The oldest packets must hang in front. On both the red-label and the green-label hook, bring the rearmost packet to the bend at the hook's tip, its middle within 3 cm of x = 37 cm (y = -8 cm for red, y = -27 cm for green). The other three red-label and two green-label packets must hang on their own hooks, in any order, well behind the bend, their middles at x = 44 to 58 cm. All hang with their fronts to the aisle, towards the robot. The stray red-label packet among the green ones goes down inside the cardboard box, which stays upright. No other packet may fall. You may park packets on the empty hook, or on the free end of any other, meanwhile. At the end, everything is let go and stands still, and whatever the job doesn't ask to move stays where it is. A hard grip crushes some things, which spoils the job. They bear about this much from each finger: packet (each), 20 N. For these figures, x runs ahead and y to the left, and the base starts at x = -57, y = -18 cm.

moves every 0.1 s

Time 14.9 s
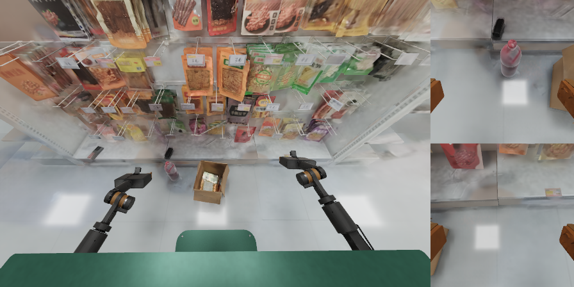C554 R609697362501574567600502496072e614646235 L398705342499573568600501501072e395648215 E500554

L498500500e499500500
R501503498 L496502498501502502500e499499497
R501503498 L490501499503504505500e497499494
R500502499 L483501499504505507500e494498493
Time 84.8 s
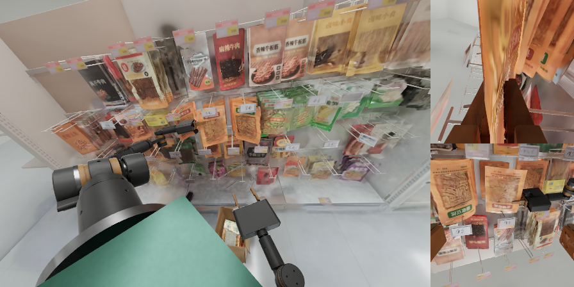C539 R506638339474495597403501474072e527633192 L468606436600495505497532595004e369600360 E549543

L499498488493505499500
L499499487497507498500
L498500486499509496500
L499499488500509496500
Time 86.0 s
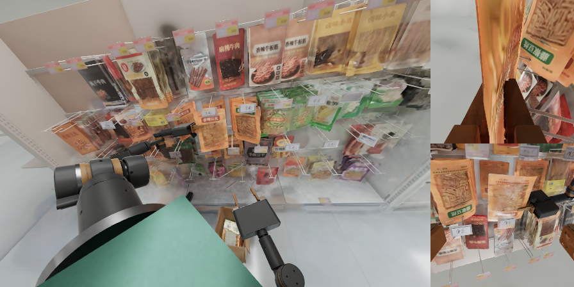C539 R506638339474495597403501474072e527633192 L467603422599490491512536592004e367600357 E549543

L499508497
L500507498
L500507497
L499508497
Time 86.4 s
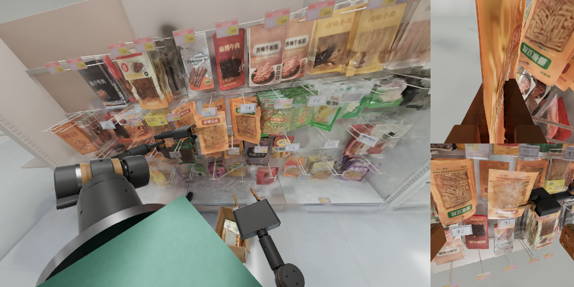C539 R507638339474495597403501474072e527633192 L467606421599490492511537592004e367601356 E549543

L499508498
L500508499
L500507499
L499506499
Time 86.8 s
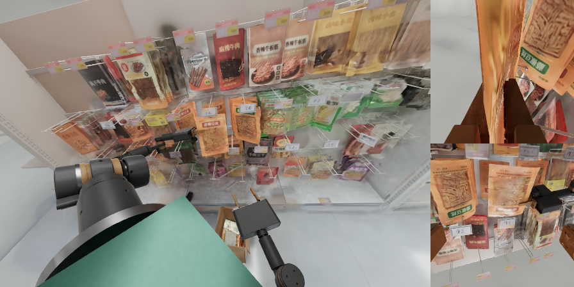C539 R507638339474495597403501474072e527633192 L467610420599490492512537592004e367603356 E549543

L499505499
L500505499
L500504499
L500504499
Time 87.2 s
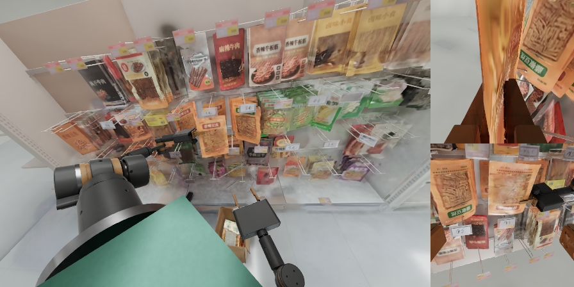C539 R507638339474495597403501474072e527633192 L467612420599490492512537592004e367604355 E549543

L500503499
L500503499
L500503499
L499502500
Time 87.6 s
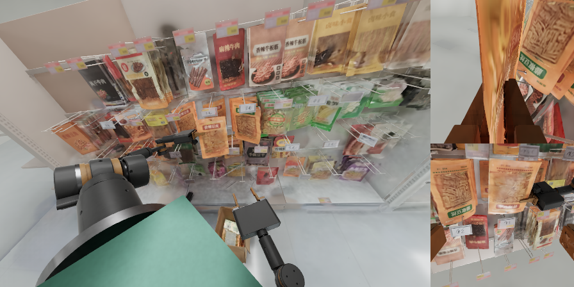C539 R507638339474495597403501474072e527633192 L467613419599490492512537592004e368604355 E549543

L499502500
L500502499
L500502499
L500503499
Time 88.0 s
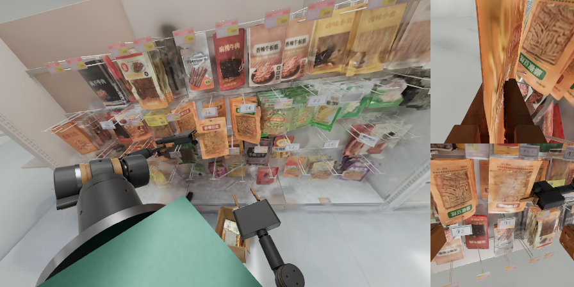C539 R507638339474495597403501474072e527633192 L467614419599490492512537592004e368604355 E549543

L500503500
L500502500
L500501499
L500502499
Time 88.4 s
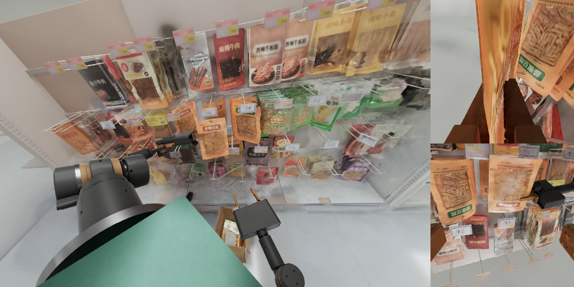C539 R507638339474495597403501474072e527633192 L467615419599490492511537592004e368605355 E549543

L500503500
L500502500
hold
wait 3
L494501501e499498501
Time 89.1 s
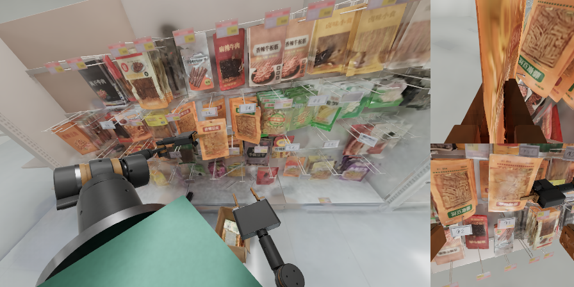C539 R507638339474495597403501474072e527633192 L466616419599490492512537592004e368605355 E549543

L480506504500501501500e498496502
L462510508e497494503
L447510511499499501500e496492502
L437508510e495490502
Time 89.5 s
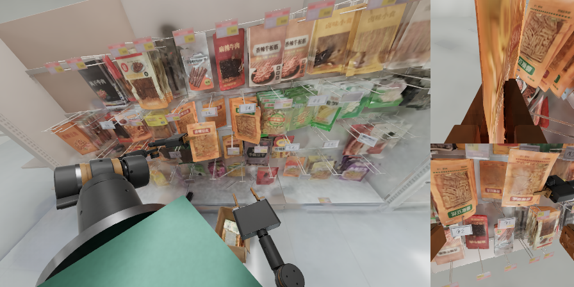C539 R507638339474495597403501474072e527633192 L448620422599490491512538592004e367602356 E549543

L432503506e495489504
L433498502e496489504
L441494499501498500500e496491503
L456493498e497493501
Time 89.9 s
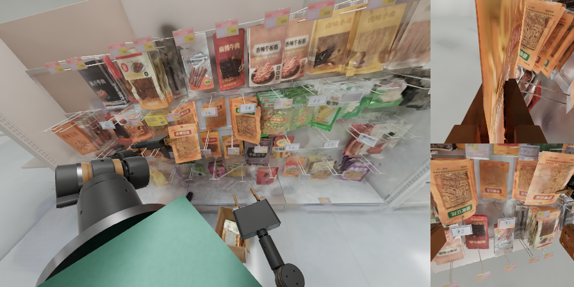C539 R506638339474495597403501474072e527633192 L421618422599490492511537592004e365599357 E549543

L473495498e499495502
L490498500e500498501
hold
hold
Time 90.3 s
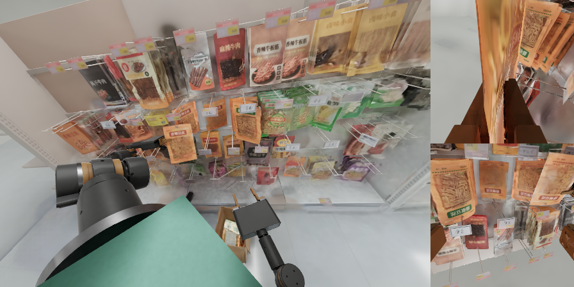C539 R509642338474495596403501474072e530636191 L418622420599491493510537592004e367601356 E549543

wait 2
L501485504500503499500
L502471509500505498500
L502477508501503498500
L501489503
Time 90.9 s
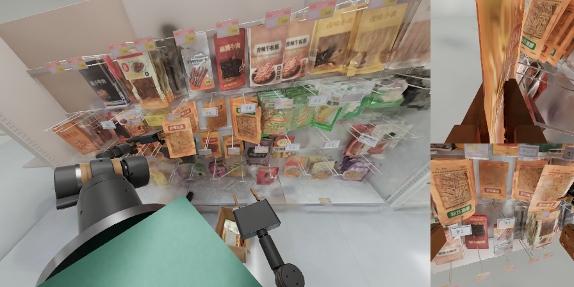C539 R509642338474495596403501474072e530636191 L419613423599488488515536592004e369597361 E549543

L500493501
L500493502
L500491504
L500489506
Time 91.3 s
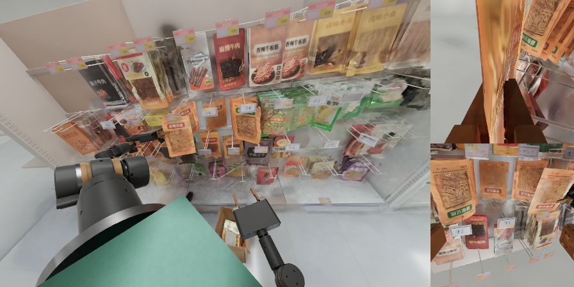C539 R507638339474495597403501474072e527633192 L417606425599488488516536592004e367593363 E549543

L501491508
L501493510
L501496509
L501500506
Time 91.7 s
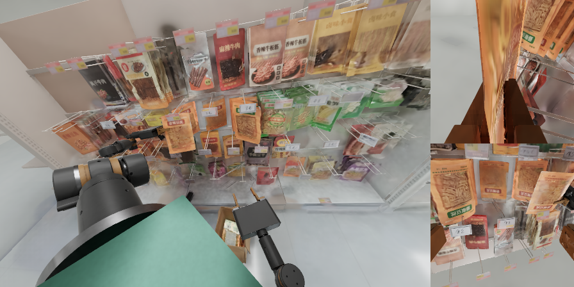C539 R507638339474495597403501474072e527633192 L417604429599488488515537592004e370591367 E549543

L501500503
L501501502
L500504501
L500504501
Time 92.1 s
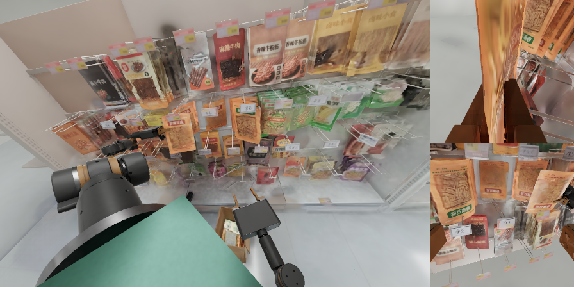C539 R507638339474495597403501474072e527633192 L417605429599489488515536592004e372591369 E549543

L500503500
hold
L500501500
L500502500
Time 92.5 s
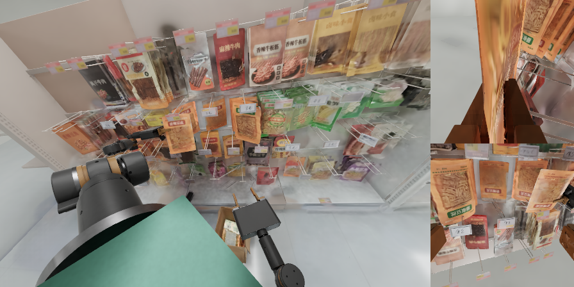C539 R507638339474495597403501474072e527633192 L417606429599489488515536592004e372591369 E549543

L500502500
L500502500
L500503500
L500502500
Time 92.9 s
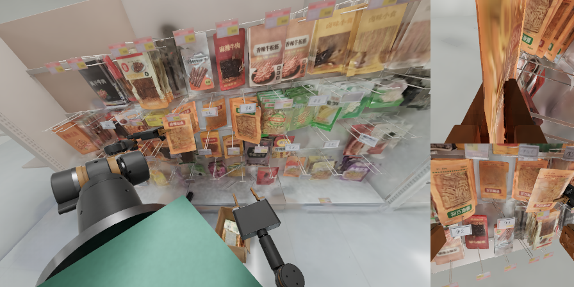C539 R507638339474495597403501474072e527633192 L417606430599488488516535592004e373591370 E549543

L500501501
L500501502
L501501503
L501499503
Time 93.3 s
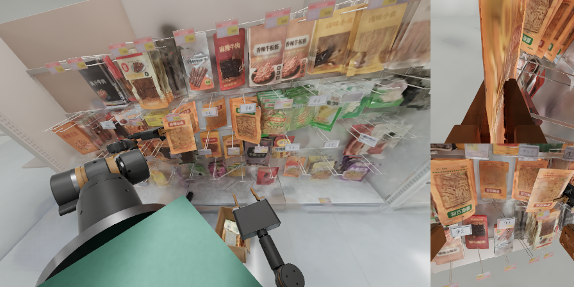C539 R507638339474495597403501474072e527633192 L417607430599488488516536592004e375591372 E549543

L501499503
L501500503
hold
hold
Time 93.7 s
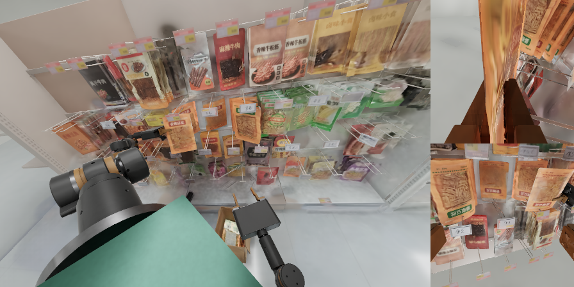C539 R507638339474495597403501474072e527633192 L417607431599489488515536592004e378590374 E549543

hold
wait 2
L501501502
L502502505499500501500
L503500510499496502500
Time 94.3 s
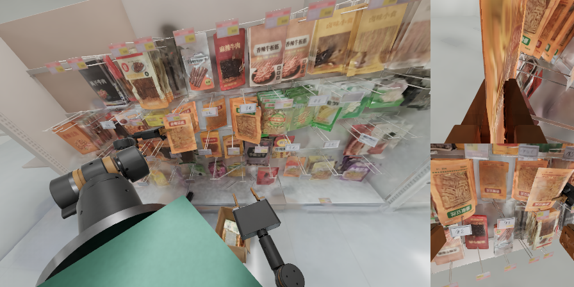C539 R507638339474495597403501474072e527633192 L418607433599489489514537592004e379590375 E549543

L503500514500492503500
L500500512502492503500e475503478
L500501511503492503500
L501501510503493503500
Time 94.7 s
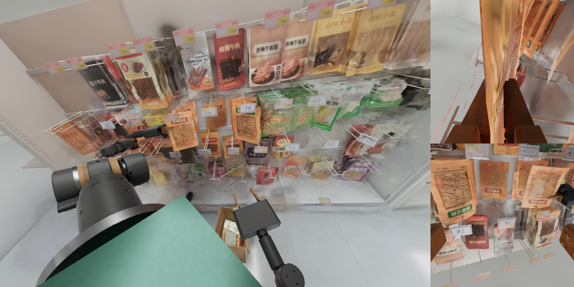C539 R506638339474495597403501474072e527633192 L419608438600493500502535594004e371591367 E549543

L501502510505494502500
L501503512507494502500
L502502513508494501500
L502502512508492501500
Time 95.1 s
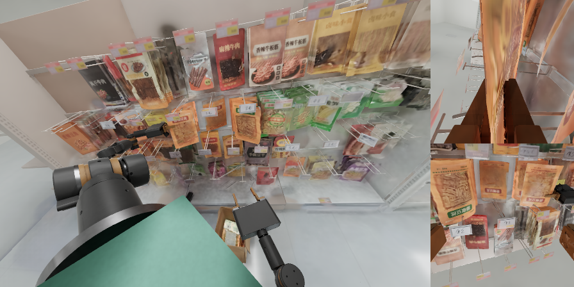C539 R507638339474495597403501474072e527633192 L420608444599496511490524597004e368593364 E549543

L503502513508489502500
L502502507505493501500
L500503506505493501500
L502502511507489501500
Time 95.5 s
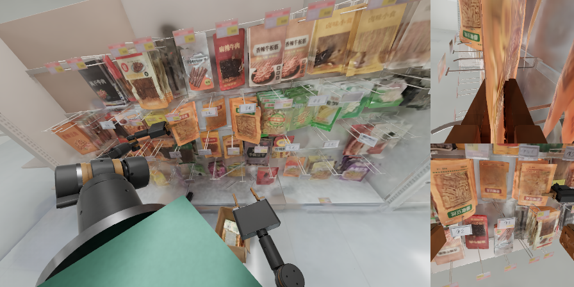C539 R506638339474495597403501474072e527633192 L421609449597496525476514596004e364597357 E549543

L503503510507488501500
L503503510508488501500
L503502511508487500500
L504502511507487499500
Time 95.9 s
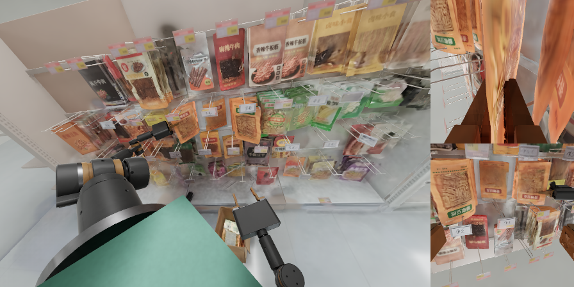C539 R506638339474495597403501474072e527633192 L423611454590494543457502590004e363605347 E549543

L503501506505488499500
L501501503503488499500
L502501503501494500500
L503501504
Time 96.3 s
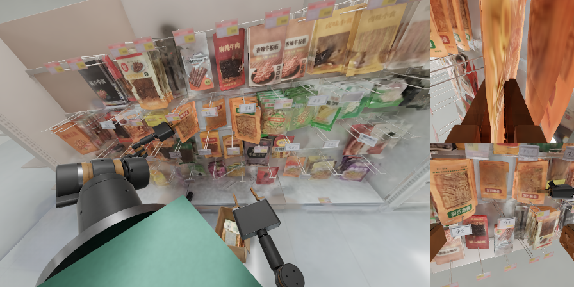C539 R506638339474495597403501474072e527633192 L423611456584491554446500584004e363611340 E549543

L502500503500500500516
L500500501500500500516
L500500501500500500509
hold
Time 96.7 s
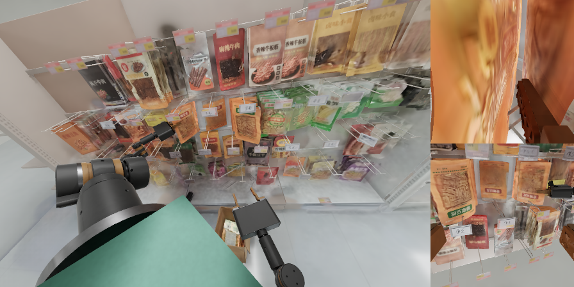C539 R506638339474495597403501474072e527633192 L424611457584491554446500584020e364611341 E549543

hold
hold
L495501496
L490501493
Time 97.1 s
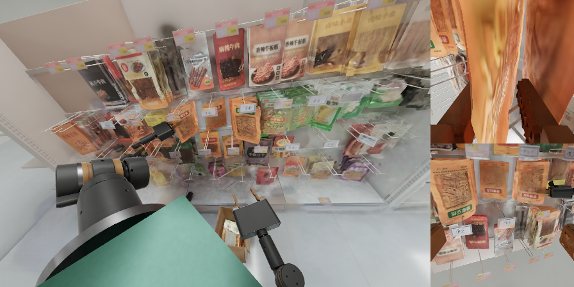C539 R506638339474495597403501474072e527633192 L423611456584491553446499584020e363611340 E549543

L488501493
L488502493
L488502493
L488501493
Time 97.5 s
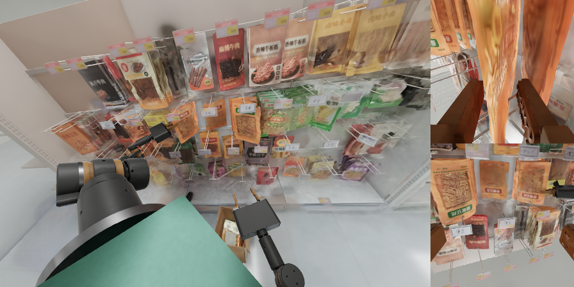C539 R506638339474495597403501474072e527633192 L418611453584491553446499584020e361610337 E549543

L489501493
L492501490
L495501488
L496501487
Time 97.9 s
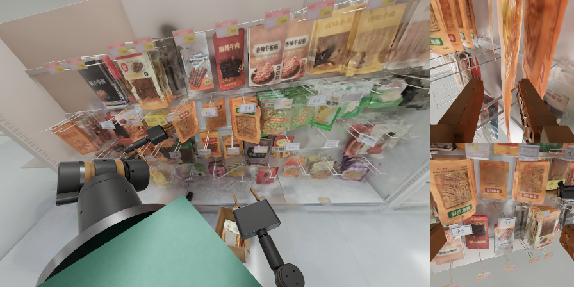C539 R506638339474495597403501474072e527633192 L415612449584491553446499584020e360611333 E549543

L496501487
L496501487
L496501487
L497500488
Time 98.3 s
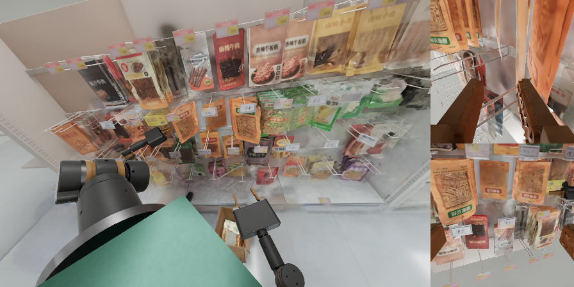C539 R506638339474495597403501474072e527633192 L413612443584491553446499584020e358611327 E549543

L497489476500500500534
L496478463500500500534
L498487476500500500524
L498498493500500500513
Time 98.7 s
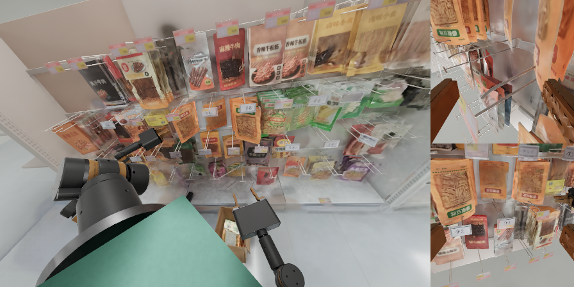C539 R508642338474495596403501474072e530636191 L413610431584491554446499584053e357614315 E549543

hold
hold
hold
L508503502499501500500e502502504
L531508505499505499500e508506515
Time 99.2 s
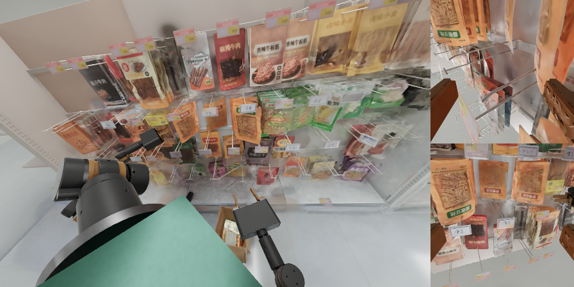C539 R509642338474495596403501474072e530636191 L417612432585491552447500585053e358615318 E549543

L559511506498510497500e516511529
L582511505498515497500e523512542
L595506502500518498500e528510549
L599501497501519499500e530506551
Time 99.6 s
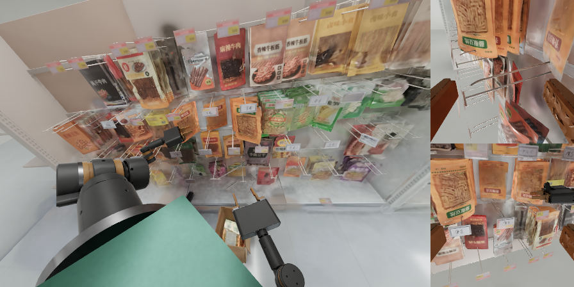C539 R509642338474495596403501474072e530636191 L452616433594490532468503595053e367619334 E549543

L594494492502518500500e530501549
L580492488502516501500e527497542
L560491488502512501500e521495533
L534493493502507500500e512496519
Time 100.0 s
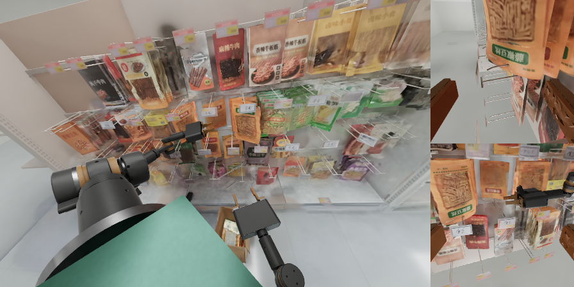C539 R507638339474495597403501474072e527633192 L481610430599490511489500599053e375615352 E549543

L513497497501503500500e505498508
L502499500
hold
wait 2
L504501505e504500504
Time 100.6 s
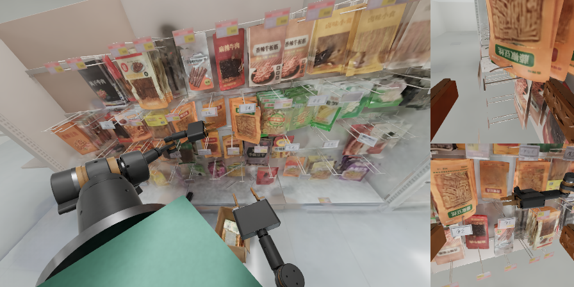C539 R506638339474495597403501474072e527633192 L483610430599491510490500599053e377614355 E549543

L515503516e516498517
L528503529499500499500e528495530
L536501536e536490538
L537494537e538485539
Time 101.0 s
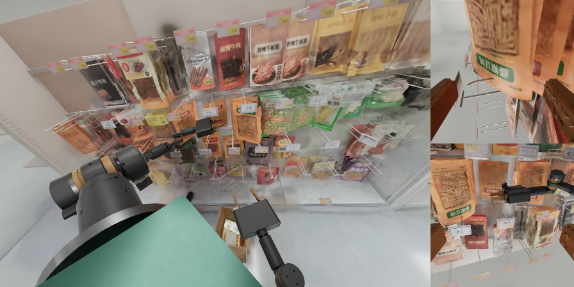C539 R509642338474495596403501474072e530636191 L496616441599490511489501599053e390615364 E549543

L531491532502500500500e533483533
L519492521e521487521
L507495508e508494508
L502497502
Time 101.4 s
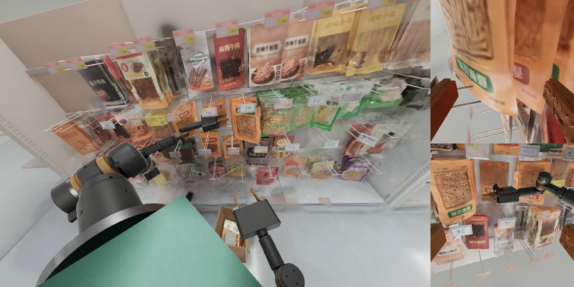C539 R507638339474495597403501474072e527633192 L501609450599490510490500599053e396607373 E549543

hold
hold
hold
L505499497
L511498495
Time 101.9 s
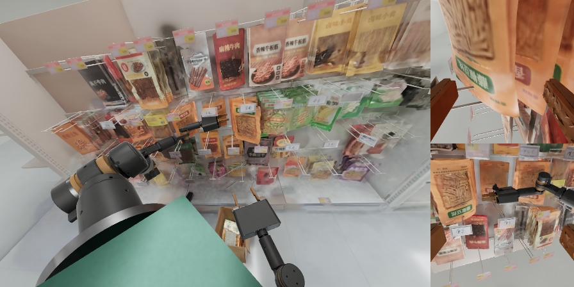C539 R507638339474495597403501474072e527633192 L502609449599490510490499599053e396607373 E549543

L513498494500500501500
L511498495
L511498498
L513498500
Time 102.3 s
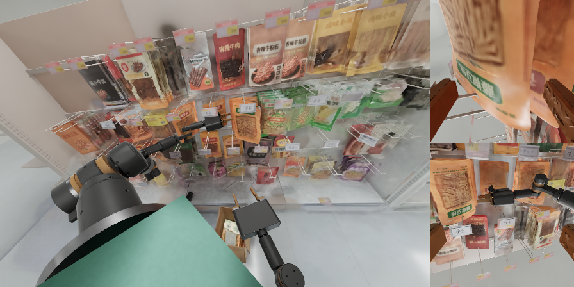C539 R507638339474495597403501474072e527633192 L508608447599491510490499599053e397607374 E549543

L514498501
L514498501
L510498501
L503499496500499500494
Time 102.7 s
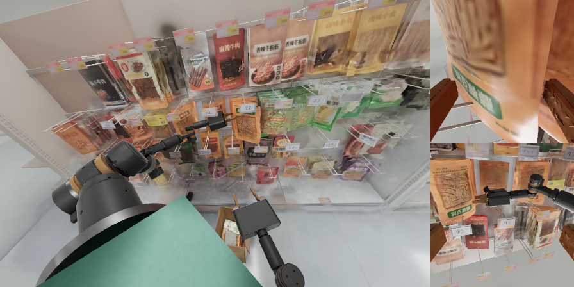C539 R507638339474495597403501474072e527633192 L513608448599491510490499599052e400608375 E549543

L498499491500498500494
L496501490500498500492
L497501490500498500494
L498500490500498500491
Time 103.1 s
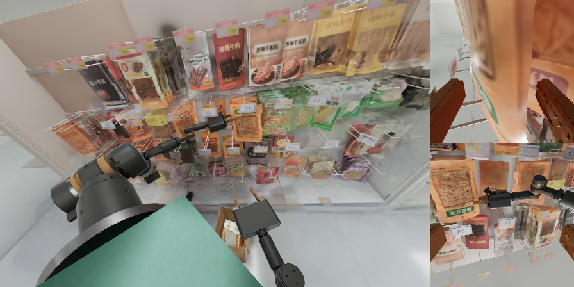C539 R507638339474495597403501474072e527633192 L512607444599491514486499599042e396610371 E549543

L498501490500498500493
L499501494
L499501495500499500494
L500500494500499500494
